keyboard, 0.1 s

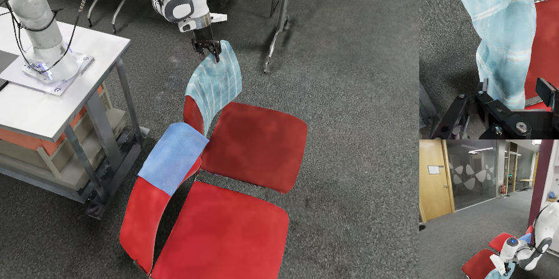R 6 956 1139, 23 96 -17, 79 -29 -54, 70. Camera 1705, 0 80 60, 100 0 0

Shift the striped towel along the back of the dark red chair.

-
